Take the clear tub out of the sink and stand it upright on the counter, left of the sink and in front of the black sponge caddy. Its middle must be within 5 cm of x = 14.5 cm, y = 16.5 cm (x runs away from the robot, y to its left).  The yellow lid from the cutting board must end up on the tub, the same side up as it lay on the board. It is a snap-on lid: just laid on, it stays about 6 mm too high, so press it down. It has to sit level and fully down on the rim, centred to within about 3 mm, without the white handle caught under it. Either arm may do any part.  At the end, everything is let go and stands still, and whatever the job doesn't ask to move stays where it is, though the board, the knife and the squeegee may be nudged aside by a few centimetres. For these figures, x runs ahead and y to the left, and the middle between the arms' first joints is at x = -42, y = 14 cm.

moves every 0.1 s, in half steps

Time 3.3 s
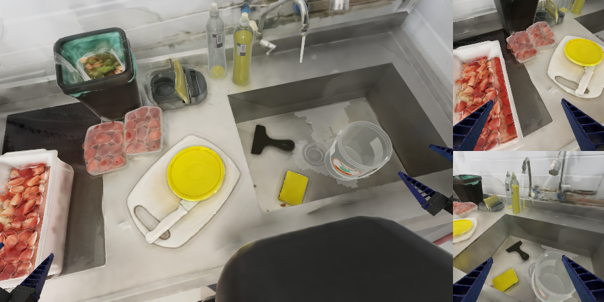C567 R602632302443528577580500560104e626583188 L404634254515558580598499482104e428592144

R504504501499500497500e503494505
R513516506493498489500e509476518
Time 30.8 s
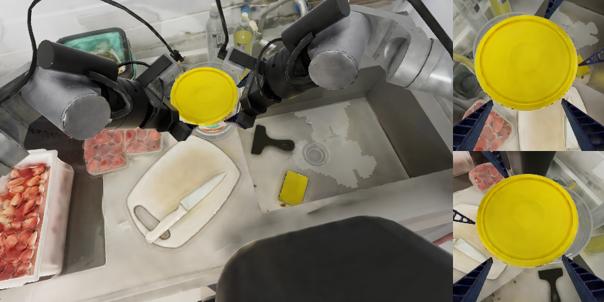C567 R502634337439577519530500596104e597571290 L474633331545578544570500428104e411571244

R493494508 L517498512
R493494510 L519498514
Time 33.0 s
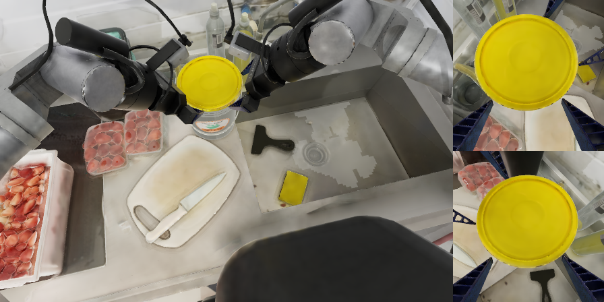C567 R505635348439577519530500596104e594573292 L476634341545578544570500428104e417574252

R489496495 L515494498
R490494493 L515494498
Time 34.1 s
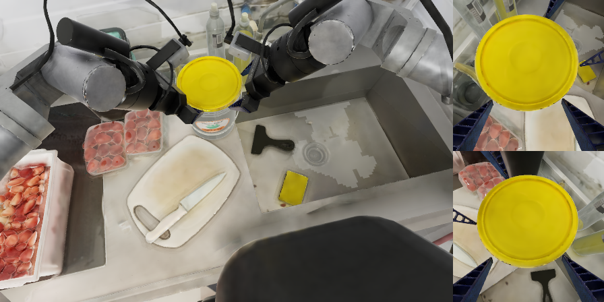C567 R505635347439577518530501596104e594573292 L476635341545578544570500429104e417574253

R492502493 L516502497
R489502495 L516502497
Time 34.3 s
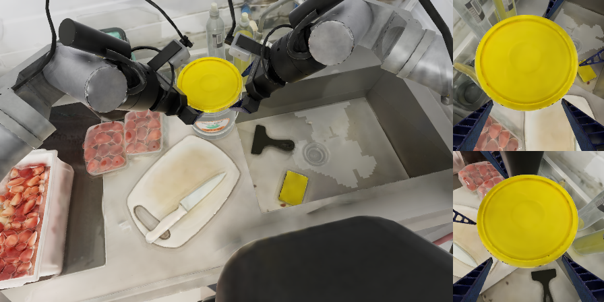C567 R505636347439577518530501595104e594573292 L477635341544578544570500428104e417574253

R489502495 L513502498
R489502495 L513504498
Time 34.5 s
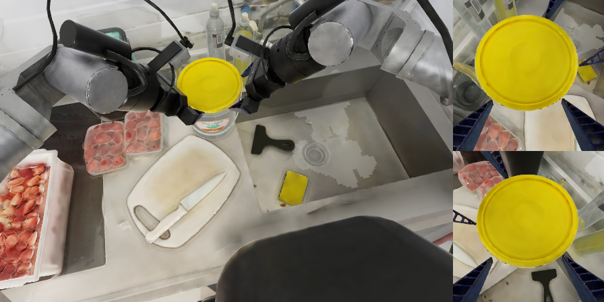C567 R505636347439577518530501595104e594574292 L477636341544578544570500429104e417574253

R489502495 L515504498
R490502493 L516504497
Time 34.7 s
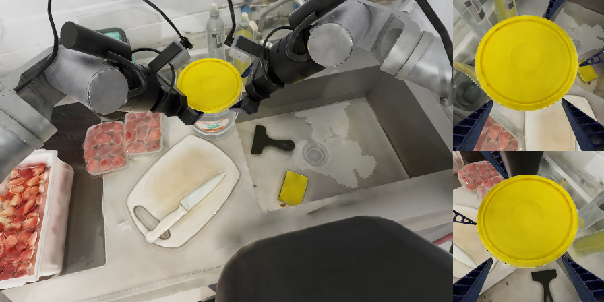C567 R505637348439577518530501595104e594574292 L476636341544578544570501429104e417574253

R490502493 L514504496
R490504493 L516504497
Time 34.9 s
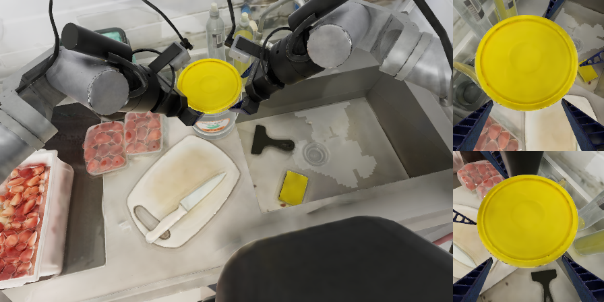C567 R505637348438577518530501595104e594574292 L476637341544578544570501429104e417575253

R490504493 L516504497
R490504493 L516504497
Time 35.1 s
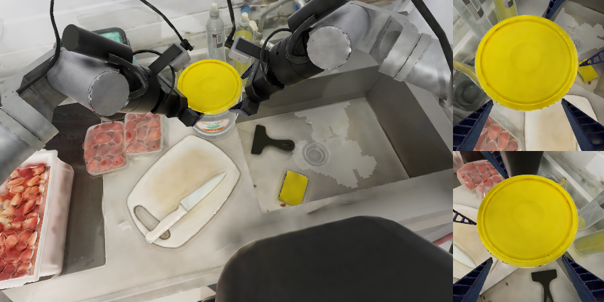C567 R505638347438577518530501595104e594574292 L476637341544578544570500429104e417575253

R490504493 L516504497
R489502495 L515502498
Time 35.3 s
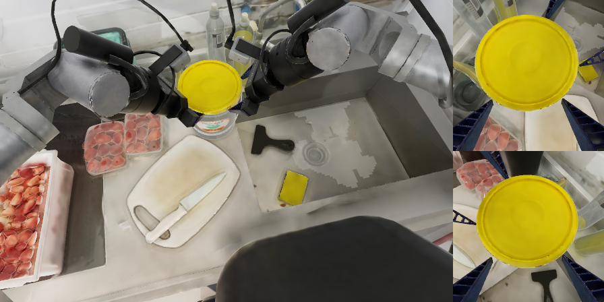C567 R504638348438577518530501595104e594574292 L476638341544578544570501429104e417575253

R492500493 L516502497
R492500493 L516500497
R490500493 L516500497
R490500493 L516500497
R492500493 L516500497
R492500493 L516500497
R490500493 L516500497
R490500493 L516500497
R490500493 L516500497
R490500493 L516500497
R499498497 L503500497
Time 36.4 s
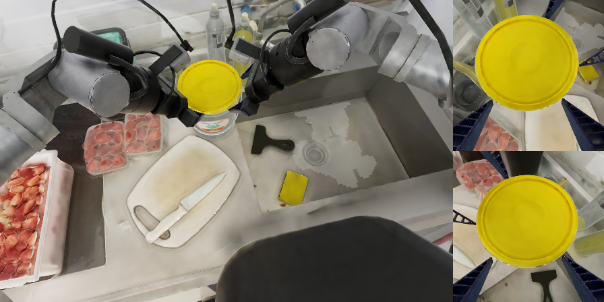C567 R504639348438576518529501596104e594574292 L476638341544578544570501428104e417575253

R507496504502498501500 L492500498501504496500
R508496502 L492498498
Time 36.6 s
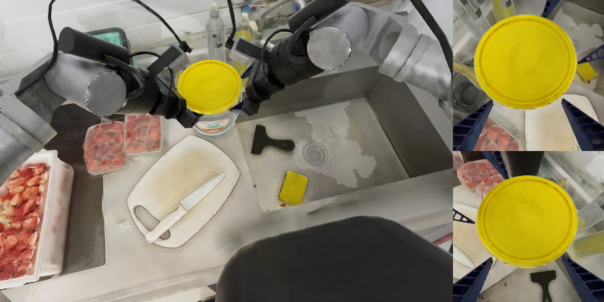C567 R505638348438576518529500596104e595575292 L476638340546577544569500427104e416576252

R513496500 L489498496
R518498497 L486496491
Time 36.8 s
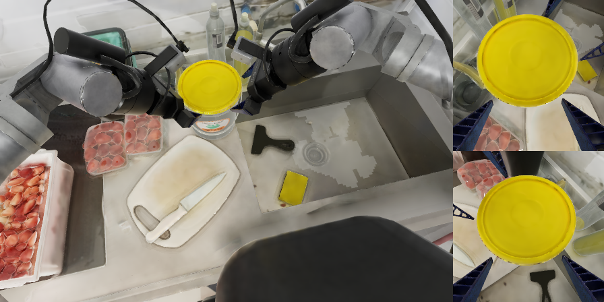C567 R506638348438576518529500596104e596574292 L475637340546577544569500427104e415576251

R535468482 L479468466
R551438465 L475438446
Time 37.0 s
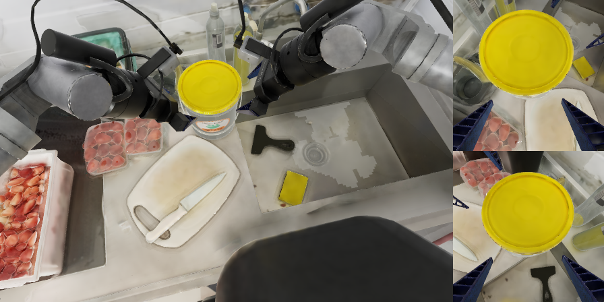C567 R509636346438576518529501596104e598573290 L472636337546577543569499428104e413575249

R549416450 L485418435
R543416436 L494416425
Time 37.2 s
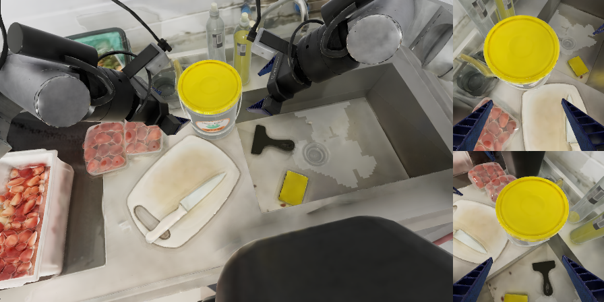C567 R515626340438576518529501596104e605569285 L470626329546577544569499428104e409570241

R521450458 L502450453
R506484487 L504484487
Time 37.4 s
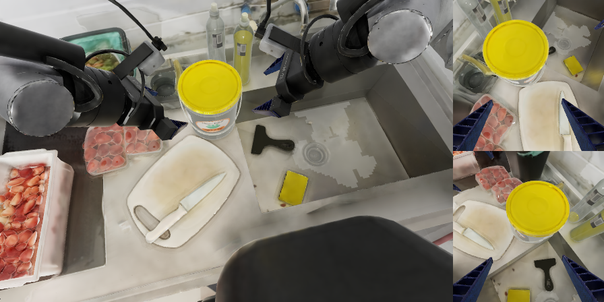C567 R517621337438576519529500596104e608566282 L470621325547577544569500427104e408567238

hold
hold
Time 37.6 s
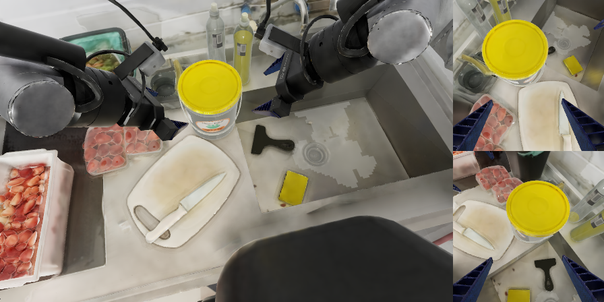C567 R517621337438576519529500596104e608566282 L470621325547577544569500427104e408567238

hold
hold
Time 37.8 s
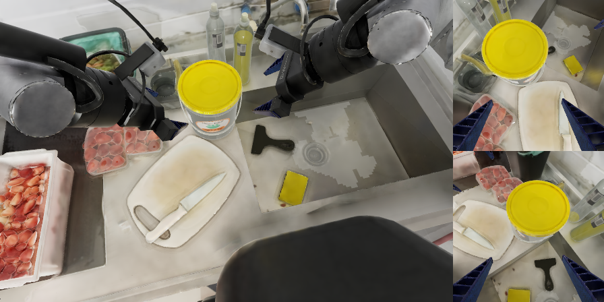C567 R517621337438576518529500596104e608566282 L470621325547577544569500427104e408567238

hold
hold
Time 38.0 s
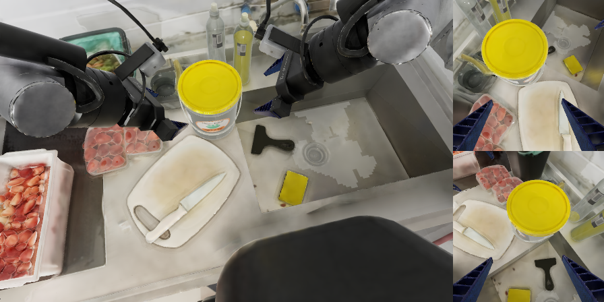C567 R517622336438576518529500596104e608566282 L470621325547577544569500427104e408567238

hold
hold
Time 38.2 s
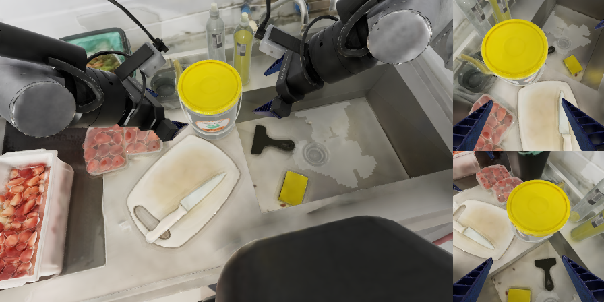C567 R517622336438576518529500596104e608566282 L470621325547577544569500427104e408567238

hold
hold
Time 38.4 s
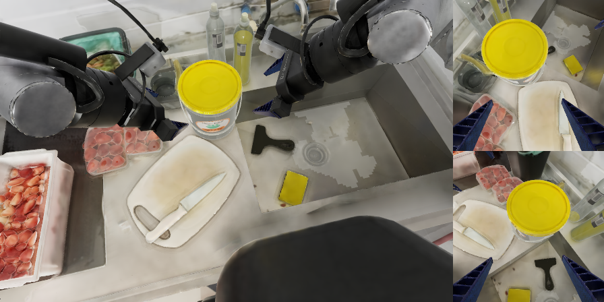C567 R517622336438576518529500596104e608566282 L470621325547577544569500427104e408567238

hold
hold
